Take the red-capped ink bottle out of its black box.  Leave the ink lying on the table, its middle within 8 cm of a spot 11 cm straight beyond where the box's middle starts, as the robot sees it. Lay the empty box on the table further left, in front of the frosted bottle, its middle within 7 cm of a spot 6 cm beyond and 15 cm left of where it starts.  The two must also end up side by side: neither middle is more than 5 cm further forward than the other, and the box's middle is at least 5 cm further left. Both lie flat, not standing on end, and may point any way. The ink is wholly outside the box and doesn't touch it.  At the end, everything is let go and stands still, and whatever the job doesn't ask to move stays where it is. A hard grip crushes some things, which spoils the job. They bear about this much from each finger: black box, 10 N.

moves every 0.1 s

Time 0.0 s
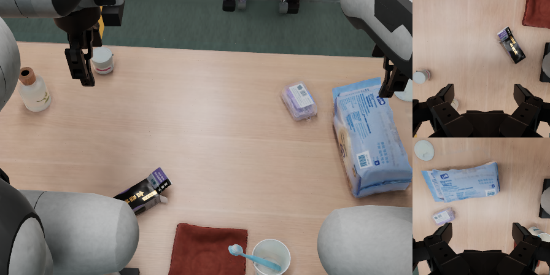C557 R579677391500600498495499400085e570593274 L453678399503600498498498400085e446593281

L503510495499497502484
L506521490499494504484
L509530486499492506487
L508531486499491507500
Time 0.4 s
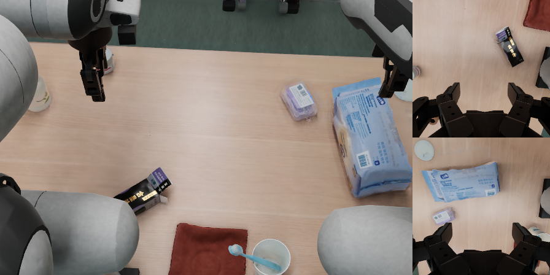C557 R579677391500600498495499400085e570593274 L456687394497600496507496400069e447593281

L508530485499491507500
L505520492499494504500
L506520491499494504500
L507524489499492505500
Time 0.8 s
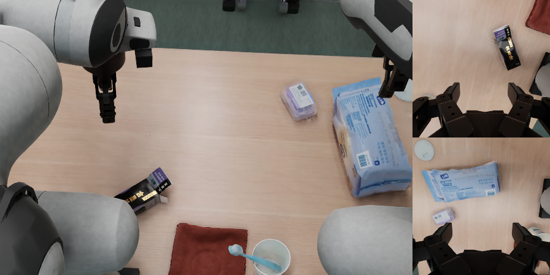C557 R579677391500600498495499400085e570593274 L458697389490599494518496402069e450593281

L511533485499491507500
L508523491499494504500
L507520492499494503500
L508524490499492505500
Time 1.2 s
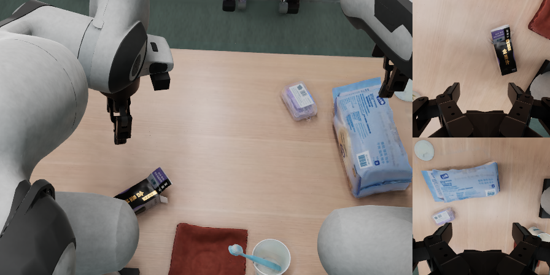C557 R579677391500600498495499400085e570593274 L461707384483598491529496404069e452592284

L510533485498491507500
L508523491499494504500
L508519493499494503500
L508524489499492505500
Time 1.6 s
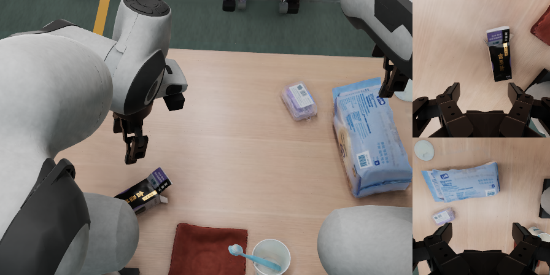C557 R579677391500600498495499400085e570593274 L464717379477596487540497408069e455590291

L510532485498492506500
L508523491499494504500
L505515494499495503500
L504514494499495503500
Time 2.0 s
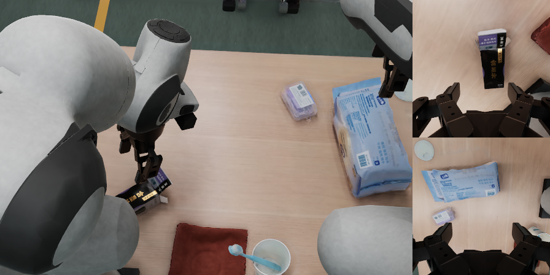C557 R579677391500600498495499400085e570593274 L466726374473595483548498412069e457587300

L505516494499496503500
L504513496500496502500
L503509497500497502500
L503507497500498502500
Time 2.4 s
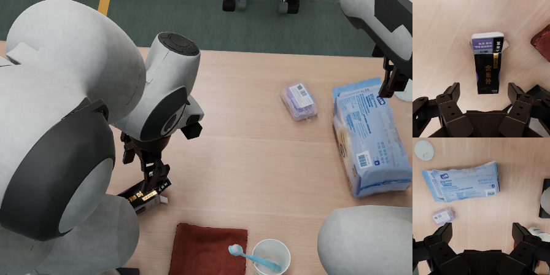C557 R579677391500600498495499400085e570593274 L468731371471594481553499415069e459586306

L502508498500498502500
L502507499
L502507498499498501500
L502506498
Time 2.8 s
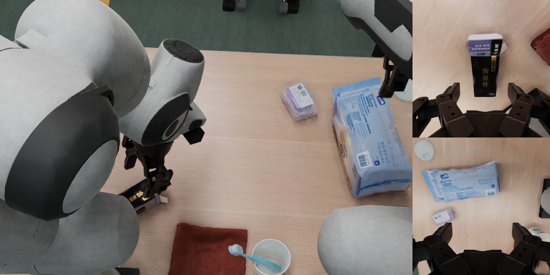C557 R579677391500600498495499400085e570593274 L468734370470593479555499416069e460586310

L502504499499499501500
L501502501
hold
hold
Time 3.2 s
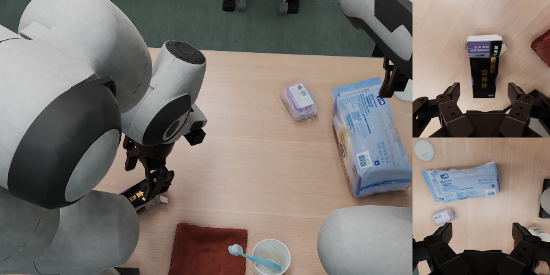C557 R579677391500600498495499400085e570593274 L469735370469593479556499417069e460586312

hold
hold
hold
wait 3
L496511496500500500495
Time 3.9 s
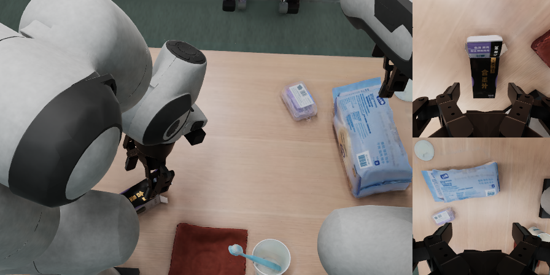C557 R579677391500600498495499400085e570593274 L469735370469593479556500417068e460586314

L492521493500501500495
L493519494
L495514497
L495511499
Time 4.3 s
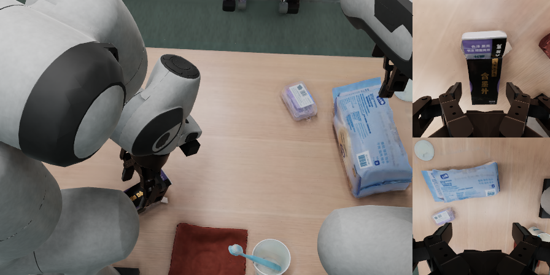C557 R579677391500600498495499400085e570593274 L466742368469593479555500416064e460586322

L495516496
L497511497
L498507499
L498505499
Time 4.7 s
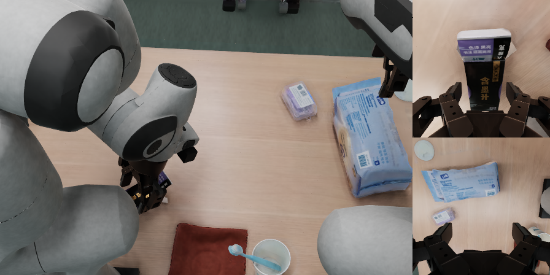C557 R579677391500600498495499400085e570593274 L465746367469593479555499416064e458587329

L497508498
L497508498
L498506499
L498506499
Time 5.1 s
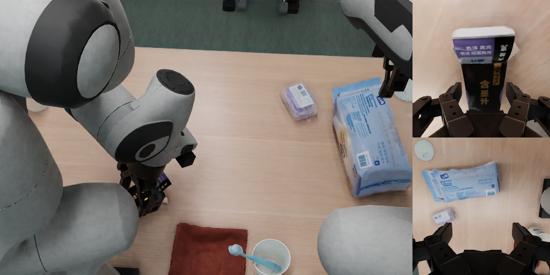C557 R579677391500600498495499400085e570593274 L464749366469593479555499416064e456587334

L498507499
L498505499
hold
hold
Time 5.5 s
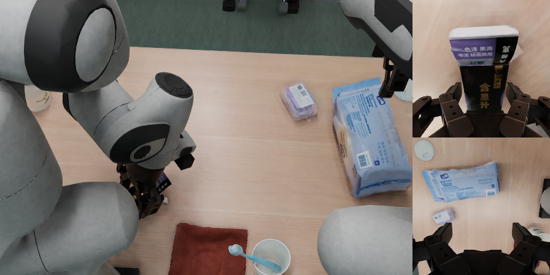C557 R579677391500600498495499400085e570593274 L463751366469593479555499416064e455588338

hold
hold
L500499500501500500493
L500500500500500500493
L500500500500500500494
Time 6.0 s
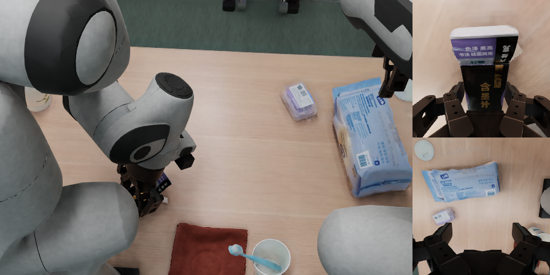C557 R579677391500600498495499400085e570593274 L463751366469593479555500416057e455588337

hold
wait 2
L500500500500500500493
L500500500500500500493
L500500500500500500495
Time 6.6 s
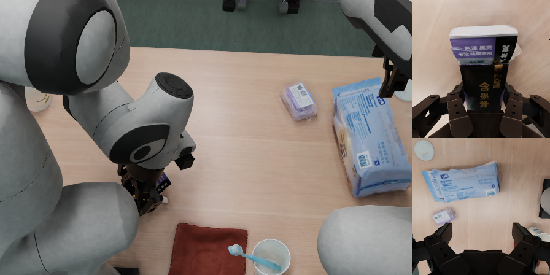C557 R579677391500600498495499400085e570593274 L463751366469593479555500416050e455588337

hold
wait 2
L499495501499499501500
L499489503499499502500
L496485509497499506500
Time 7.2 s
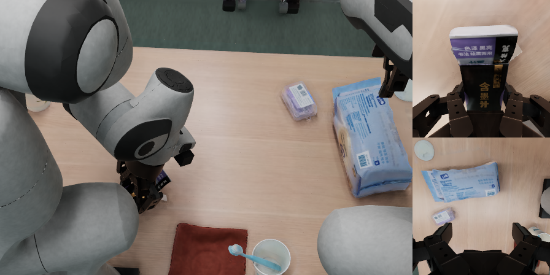C557 R579677391500600498495499400085e570593274 L463748367467592477556500417050e456588336

L494485512495498509500
L493488516491496510500
L493489519491496511500
L492491520491496513500
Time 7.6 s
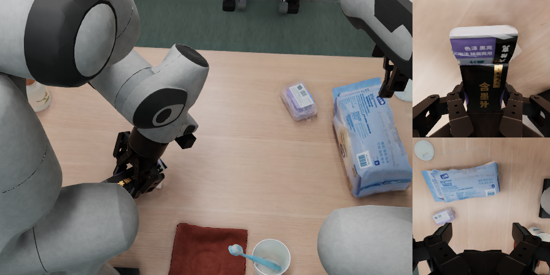C557 R579677391500600498495499400085e570593274 L460743373455582465560499420050e455589341

L494492519491496512500
L497496512494498507500
L497496510495498507500
L496495508494498509500
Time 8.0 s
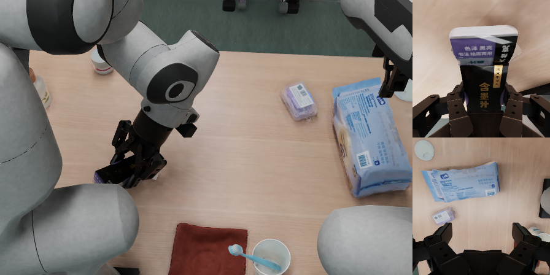C557 R579677391500600498495499400085e570593274 L459741377448574457563499423050e453593352

L498496511493498509500
L500498512494497507500
L498496507494497508500
L500494507494498508500
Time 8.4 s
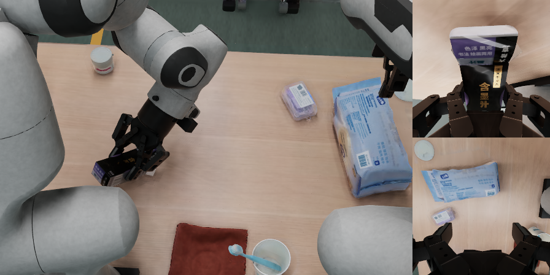C557 R579677391500600498495499400085e570593274 L458739381441561446567499426050e452601364

L504496507492498509500
L504496505491497509500
L503498504495497506500
L502499504
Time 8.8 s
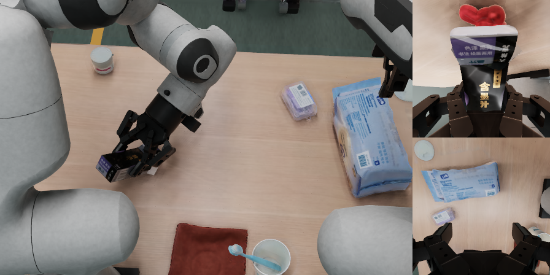C557 R579677391500600498495499400085e570593274 L460739382438549439570499428050e454608373

L499497500
L500498499
hold
hold
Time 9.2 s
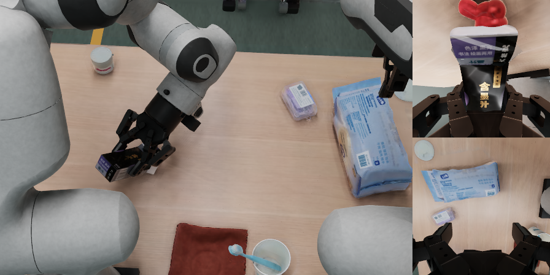C557 R579677391500600498495499400085e570593274 L460738382438550439570500428050e454607372

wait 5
L497498497
L494497494
L489497490
L487498487
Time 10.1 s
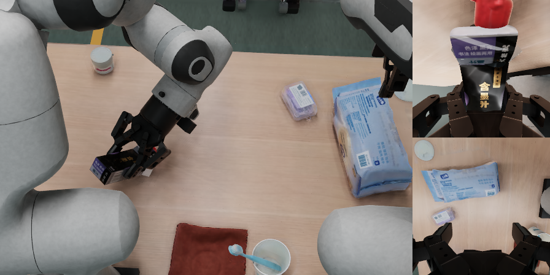C557 R579677391500600498495499400085e570593274 L456737379438550439570500428050e453605369

L486499485
L485501485
L484501486
L483501485
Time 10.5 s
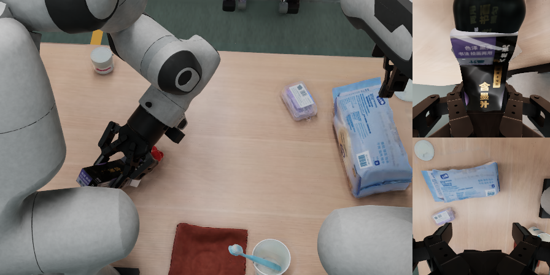C557 R579677391500600498495499400085e570593274 L451737374438550439570500429050e452602366

L483497485
L484493486
L486487488
L488484489
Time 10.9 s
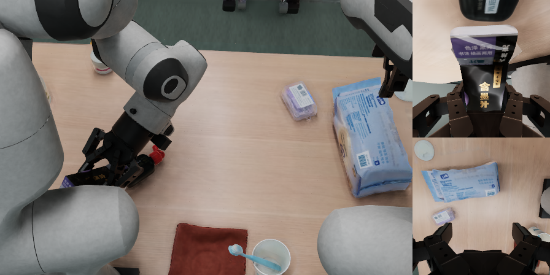C557 R579677391500600498495499400085e570593274 L444733367438550440570500428050e451596358

L486489500502501497500
L483495511505501494500
L481502520509500491500
L480504520511500489500
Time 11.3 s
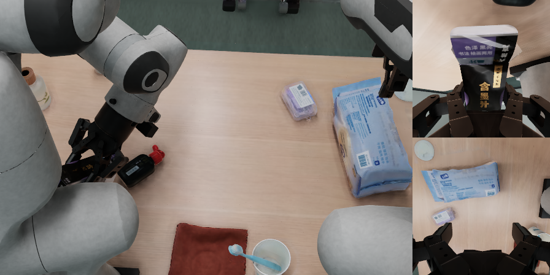C557 R579677391500600498495499400085e570593274 L437731373443561445570500428050e450591348

L484507521512501488500
L485509521511501489500
L487513522511500489500
L488516522512500489500
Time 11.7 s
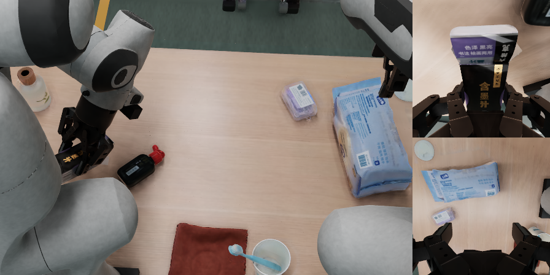C557 R579677391500600498495499400085e570593274 L432736382456579457570500429050e448589341

L489519520512501488500
L491519516511501489500
L495514509506501493500
L497513506505501495500
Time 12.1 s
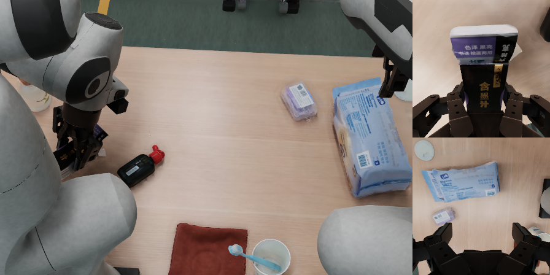C557 R579677391500600498495499400085e570593274 L430742388467589468570499428050e445589342

L499513507505500496500
L496514506506500495500
L495512504504500496500
L498509504504501496500
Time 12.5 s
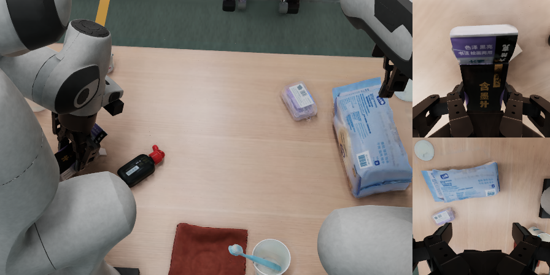C557 R579677391500600498495499400085e570593274 L429747390473593474570500428050e442590344

L499505502
L499505500
L499506501
L500509502
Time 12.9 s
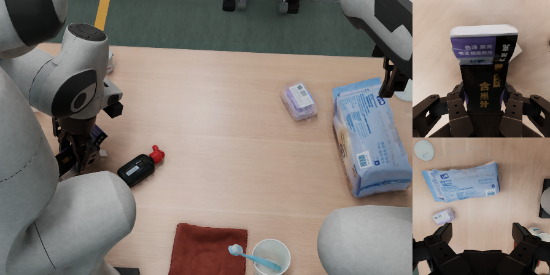C557 R579677391500600498495499400085e570593274 L429749390475594475569500428050e441591345

L499506502
L499504502
L499503502
L499503501
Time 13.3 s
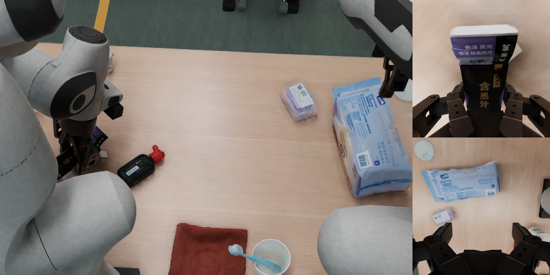C557 R579677391500600498495499400085e570593274 L429750390475594475569500428050e440591347

L499502501
hold
hold
hold
hold
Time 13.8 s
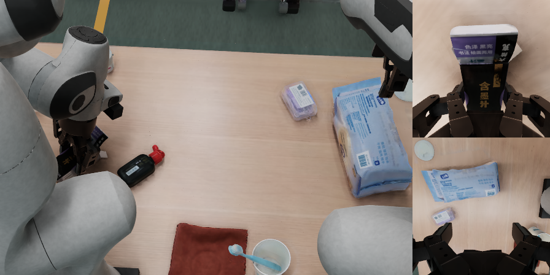C557 R579677391500600498495499400085e570593274 L429751391475594475569500428050e440592348

hold
hold
hold
L500500500500500500535
L500500500500500500535
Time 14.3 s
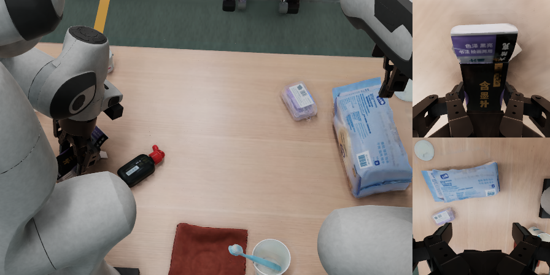C557 R579677391500600498495499400085e570593274 L429751391475594475569500428057e440592347

L502494502500500500533
L504487504500500500524
L508471507499500500515
L511461508499500501506
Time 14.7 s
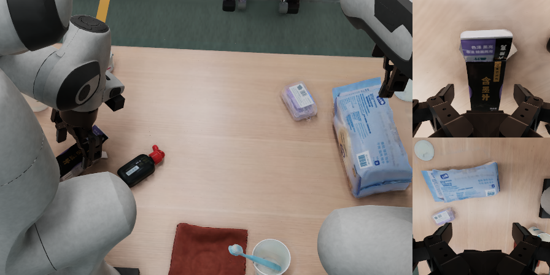C557 R579677391500600498495499400085e570593274 L431743393474593475569500428085e443589342

L513453510
L514453510
L512459509
L510466507
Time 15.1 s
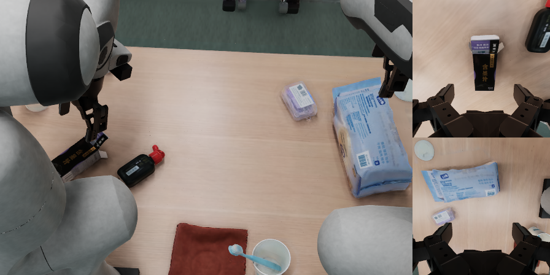C557 R579677391500600498495499400085e570593274 L436725398473593475569501428085e452586327

L506484502
L502496499
L500503497
hold
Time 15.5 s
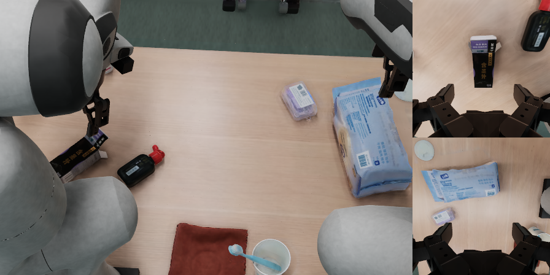C557 R579677391500600498495499400085e570593274 L436723398474593475569500428085e453586324

hold
hold
hold
hold
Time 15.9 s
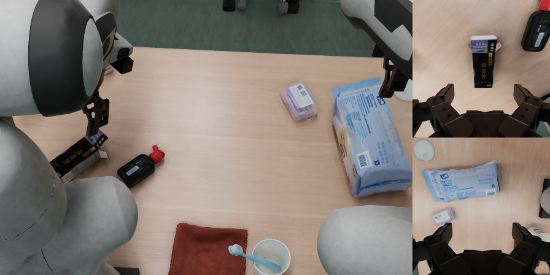C557 R579677391500600498495499400085e570593274 L436723398474593475569500428085e453586324

hold
hold
hold
hold
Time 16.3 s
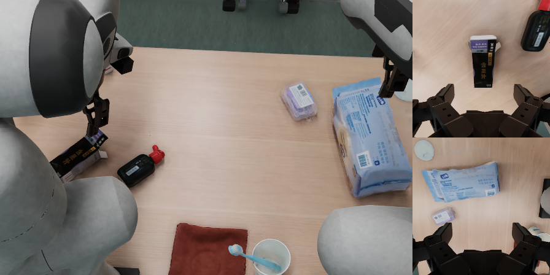C557 R579677391500600498495499400085e570593274 L436723398474593475569500428085e453585324

hold
hold
hold
hold
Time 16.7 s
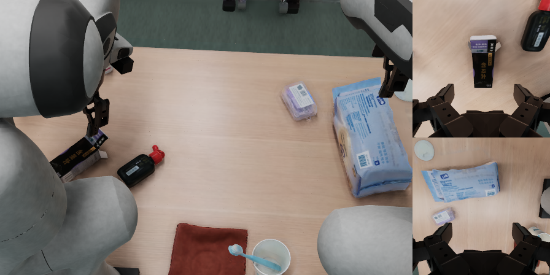C557 R579677391500600498495499400085e570593274 L436723398474593475569500428085e453585324

done
